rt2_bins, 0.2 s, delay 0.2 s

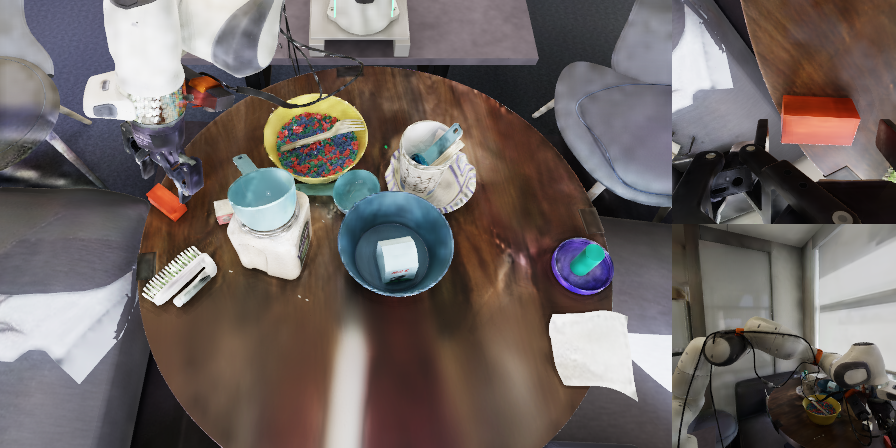R 664 -340 45, 20 -15 -97, 58 82 -1, 79. Camera 1109 -60 798, -45 0 -89, -1 100 0

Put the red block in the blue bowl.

0 128 128 128 128 128 128 26
